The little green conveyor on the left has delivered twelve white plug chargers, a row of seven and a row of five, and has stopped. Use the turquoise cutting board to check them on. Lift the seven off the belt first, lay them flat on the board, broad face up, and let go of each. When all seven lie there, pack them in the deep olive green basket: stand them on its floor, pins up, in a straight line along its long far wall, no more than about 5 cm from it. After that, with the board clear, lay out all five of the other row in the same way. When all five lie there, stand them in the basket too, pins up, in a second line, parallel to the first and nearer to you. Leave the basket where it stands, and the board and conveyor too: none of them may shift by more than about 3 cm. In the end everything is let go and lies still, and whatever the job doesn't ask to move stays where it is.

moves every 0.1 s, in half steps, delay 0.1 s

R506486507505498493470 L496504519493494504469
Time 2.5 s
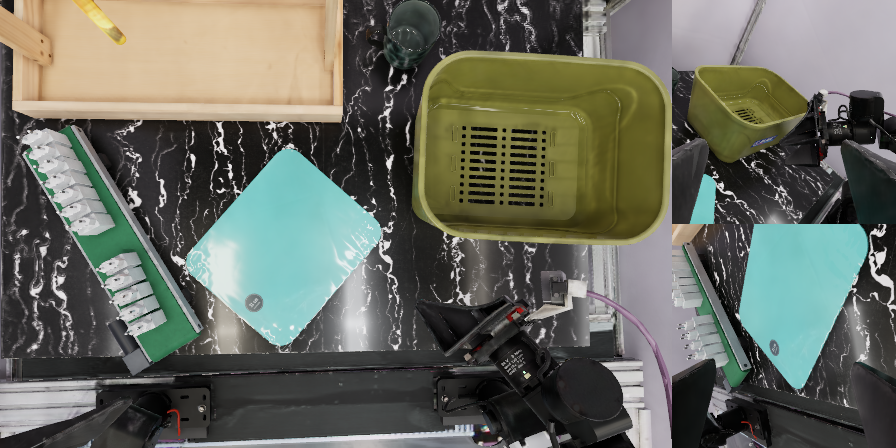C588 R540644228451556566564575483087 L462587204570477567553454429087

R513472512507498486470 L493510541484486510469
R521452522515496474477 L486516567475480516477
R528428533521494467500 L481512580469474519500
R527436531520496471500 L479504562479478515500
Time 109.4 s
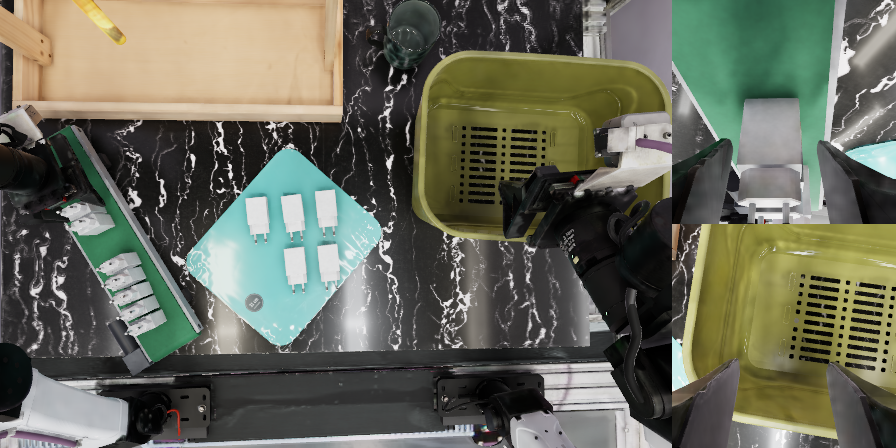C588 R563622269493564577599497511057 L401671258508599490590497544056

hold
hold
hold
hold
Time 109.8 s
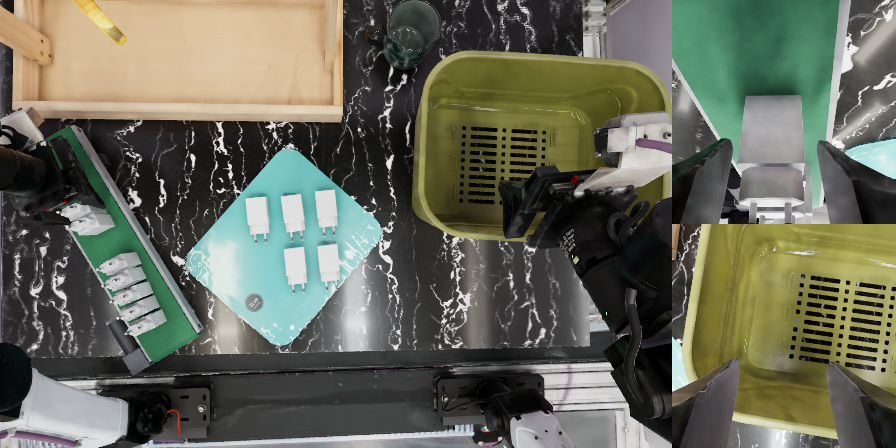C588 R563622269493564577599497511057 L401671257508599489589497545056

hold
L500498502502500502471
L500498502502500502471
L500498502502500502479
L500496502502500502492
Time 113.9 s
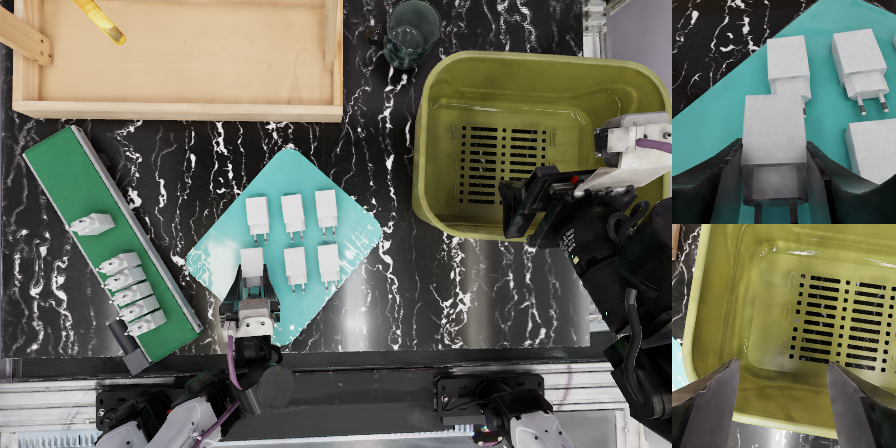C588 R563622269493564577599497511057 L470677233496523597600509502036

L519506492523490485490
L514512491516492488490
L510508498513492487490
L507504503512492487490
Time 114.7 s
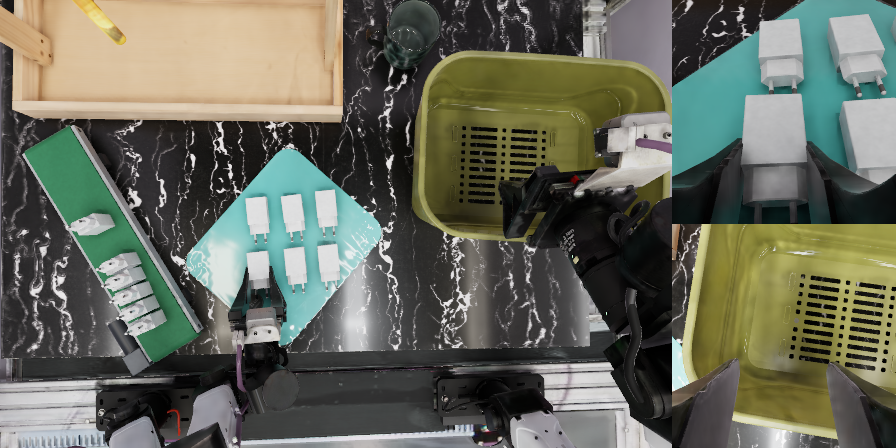C588 R563622269493564577599497511057 L472684232494517598600506505036

L506510501508494492490
L506508501507494492490
L509502502507494492490
L511496502507496492490
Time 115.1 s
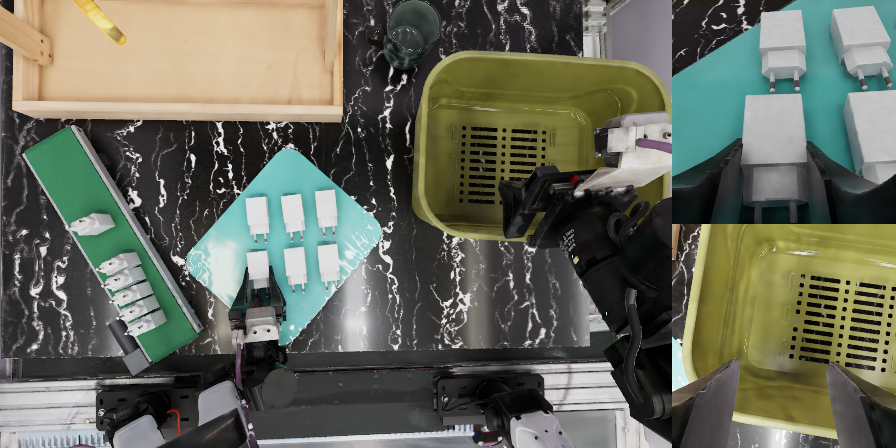C588 R563622269493564577599497511057 L471686232493516598600506506036

L511496502507496492490
L511496502507496492490
L511496502507496494490
L509496502505496495490
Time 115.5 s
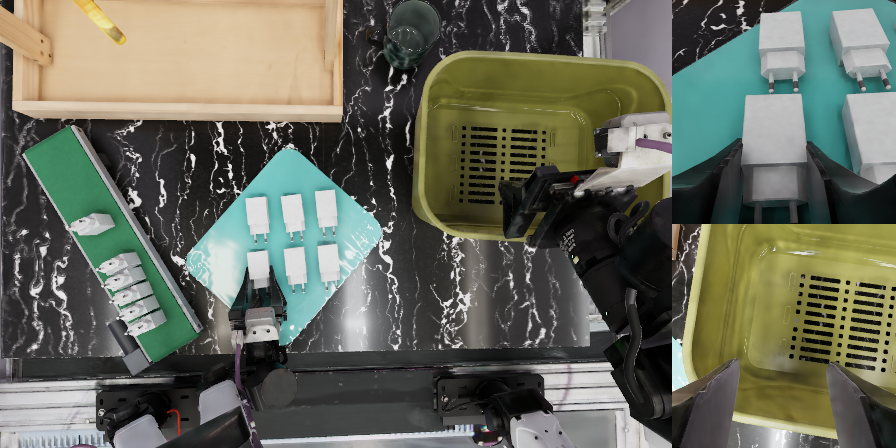C588 R563622269493564577599497511057 L472686232493515599600504506036

L506494501503496495490
L502496500
hold
hold
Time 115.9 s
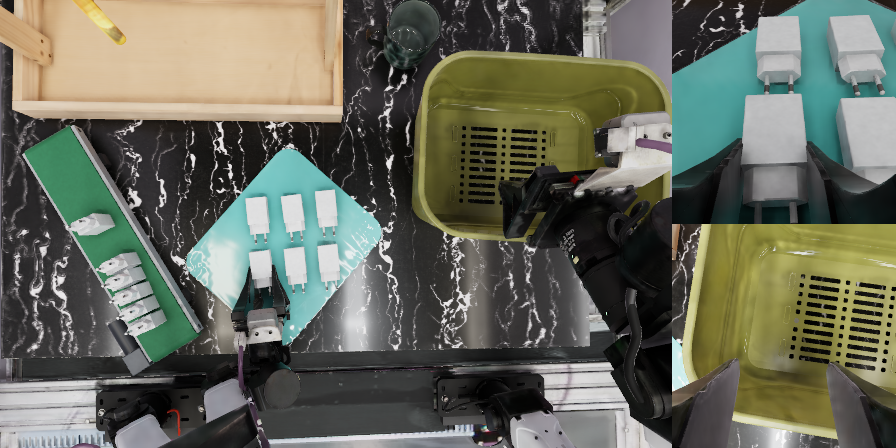C588 R563622269493564577599497511057 L472685232491514599600503508036

hold
hold
hold
L502496502
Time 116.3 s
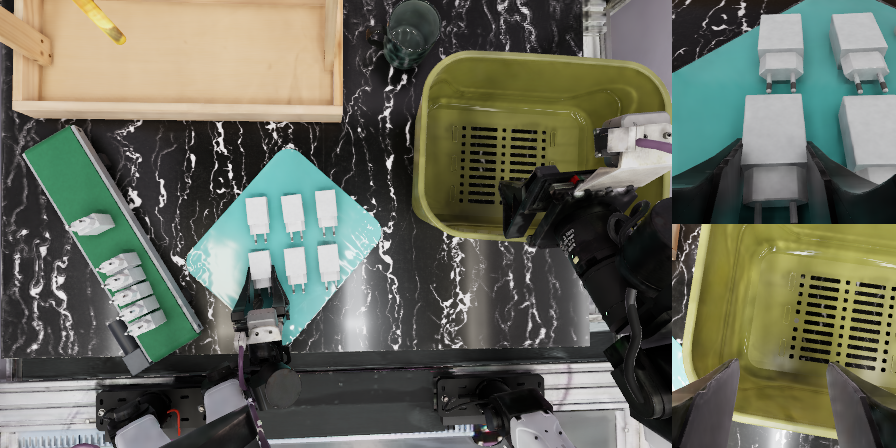C588 R563622269493564577599497511057 L472686232491514599600503509036

hold
hold
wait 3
L500504500
L502504500500502500516
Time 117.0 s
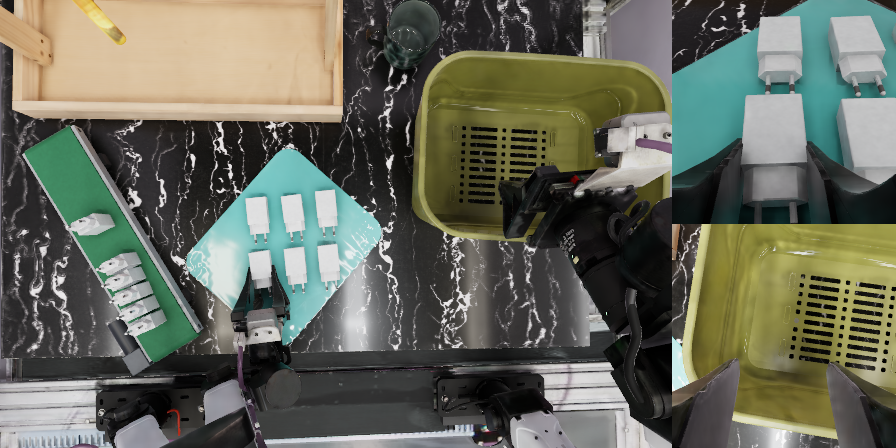C588 R563622269493564577599497511057 L472685232491514599600503509036

L500502500500502500516
L500502500500502500514
hold
L500504500
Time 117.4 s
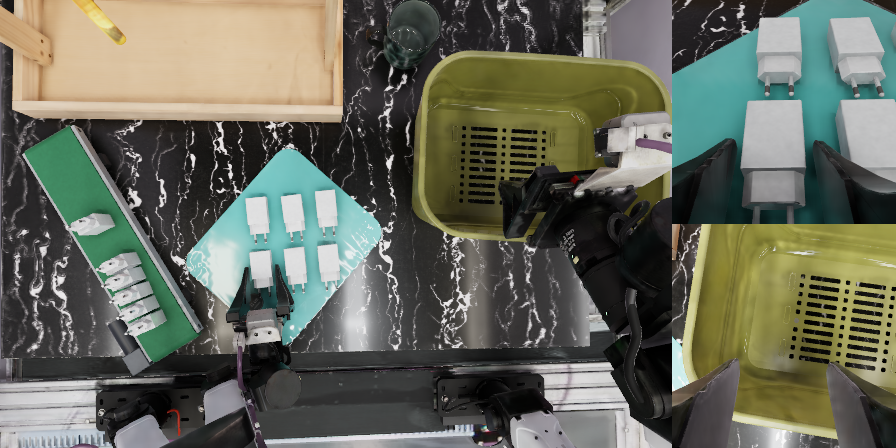C588 R563622269493564577599497511057 L472685232491514599600502509051

L500506500
L498506500
L496466499498502509500
L491422498497500513500
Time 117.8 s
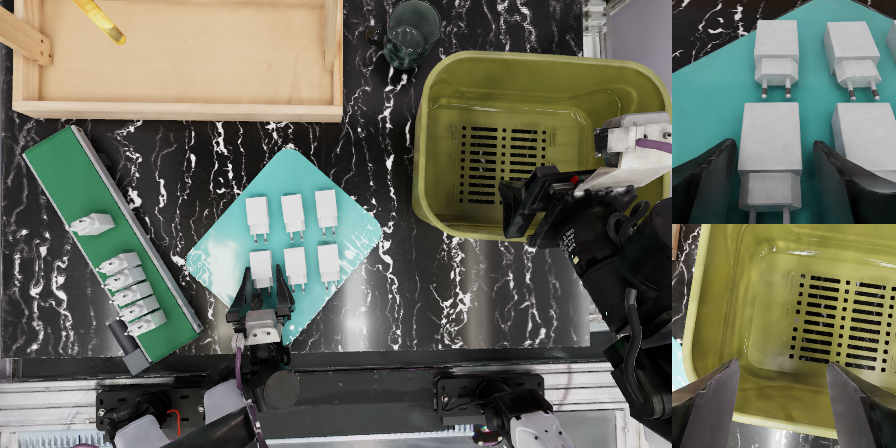C588 R563622269493564577599497511057 L473685232492513599600501508051

L479400509490500512500
L466398522484498512500
L440442534467496519500
L424480543454494524500
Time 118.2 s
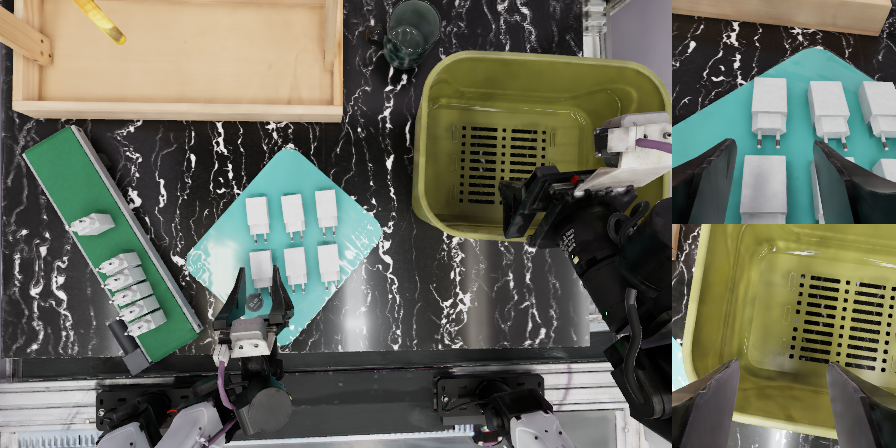C588 R563622269493564577599497511057 L471664235492514599599495509051

L421498542445496520506
L420504536439498513506
L438516518447500510500
L441516509446500504500
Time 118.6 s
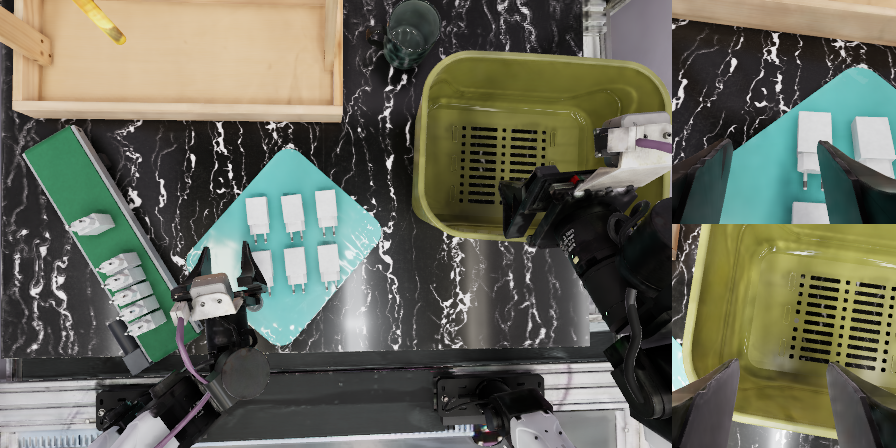C588 R563622269493564577599497511057 L459658245485532593599500516056

L438508506444500498500
L442498505454498494500
L434480506457494489500
L438480499454496488500
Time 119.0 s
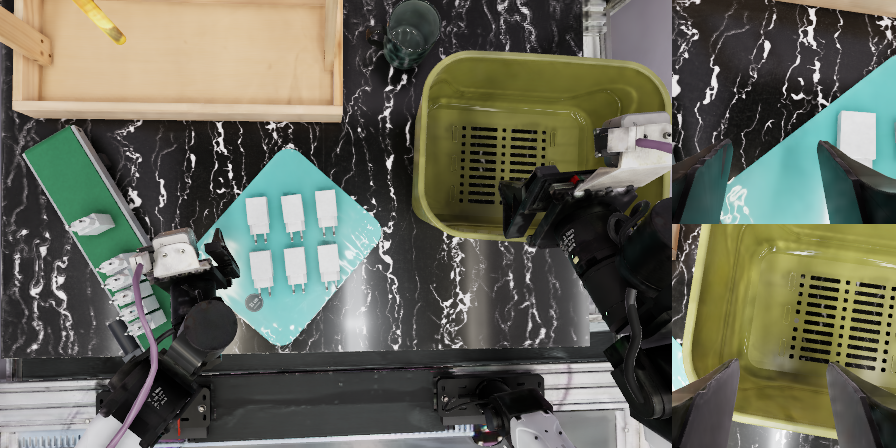C588 R563622269493564577599497511057 L450657248482551584598503519056

L444484498457496489500
L434480500457494489500
L433490494452496488500
L441496491455496491500
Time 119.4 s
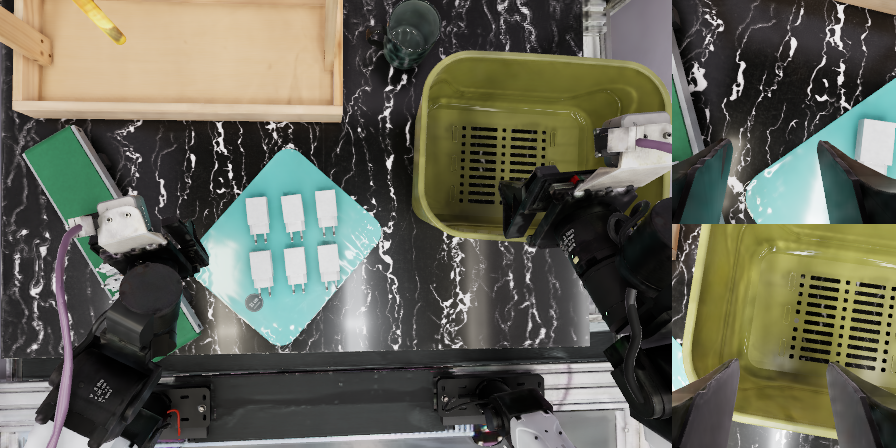C588 R563622269493564577599497511057 L440651252482566573597499525056

L434494490454496488500
L436494488452498486500
L446494487458500487500
L434496488456496485500
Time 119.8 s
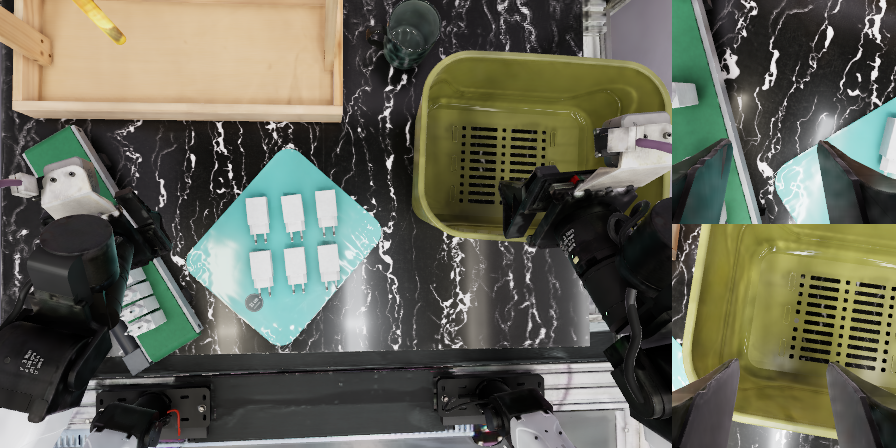C588 R563622269493564577599497511057 L428648254482579558595498532056

L436500479453496482500
L449500481460498484500
L442504480459494480500
L451510474457498481500
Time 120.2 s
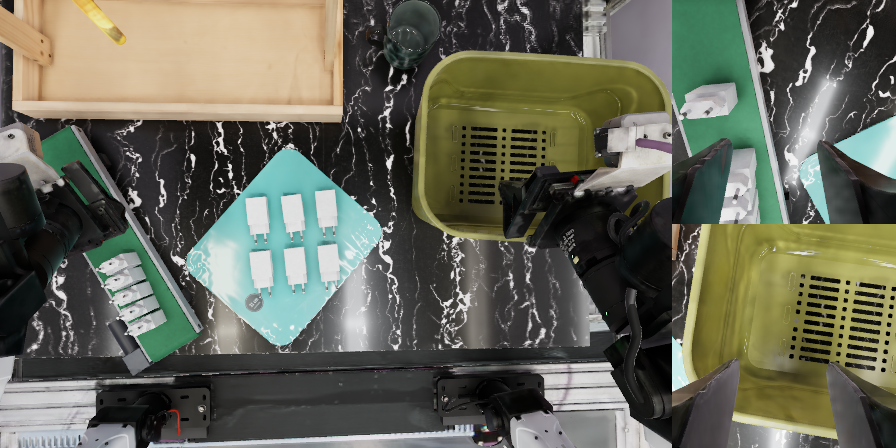C588 R563622269493564577599497511057 L417648255485589543593498537056

L460506478463498482500
L458512477465496481500
L469514470465496481500
L474510473469496480500
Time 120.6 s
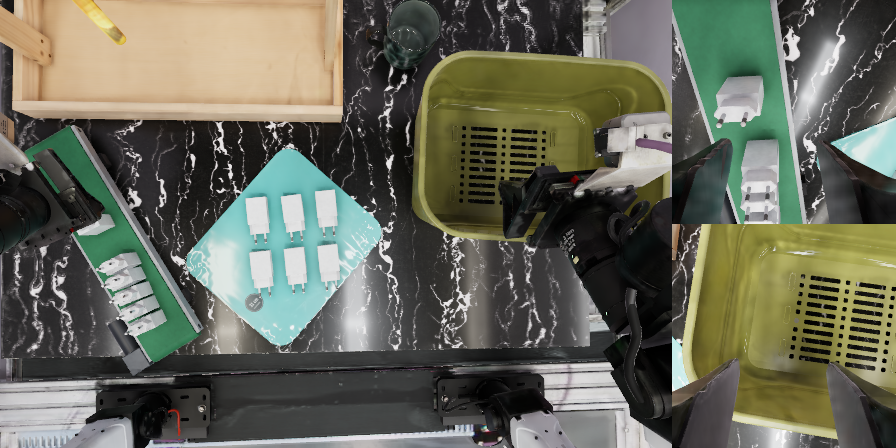C588 R563622269493564577599497511057 L410650255491596528592496540056

L476510477472496484500
L488506474479498486500
L495502477481498490500
L493500479485498489500
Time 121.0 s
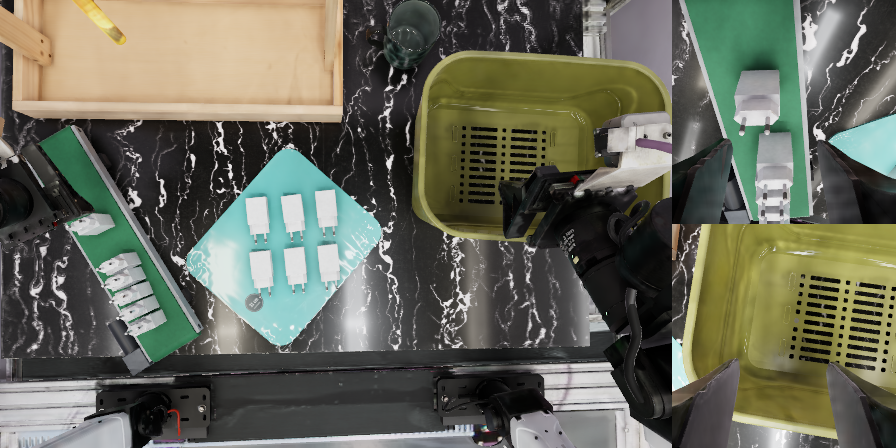C588 R563622269493564577599497511057 L406652254496598519590495543056

L490502482485496489500
L486506483483496489500
L486506483481496490500
L492504483485498489500
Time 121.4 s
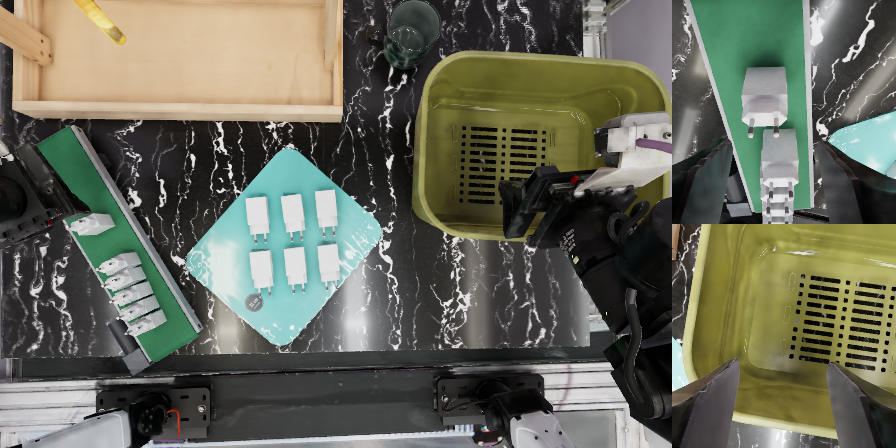C588 R563622269493564577599497511057 L404653255499599514589495544056

L498498482488498492500
L502494481490498494500
L502492483493498495500
L503492485495498495500
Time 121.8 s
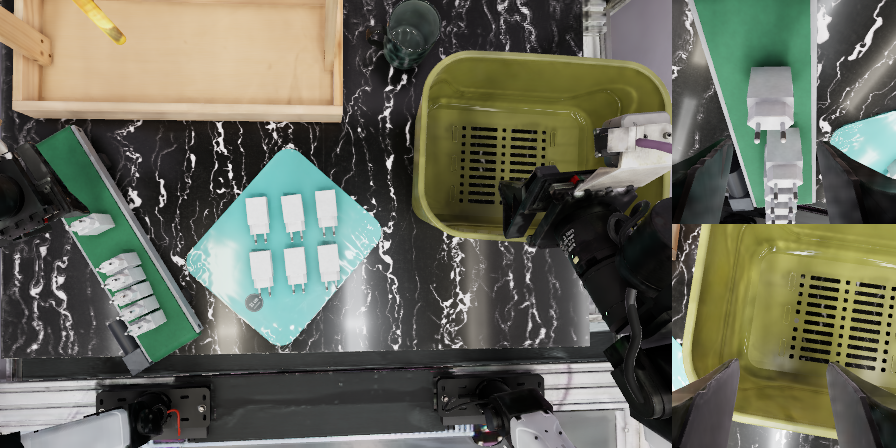C588 R563622269493564577599497511057 L404654254501599511589494545056

L503494485495498495500
L501494487495498495500
L500496492
L501498496
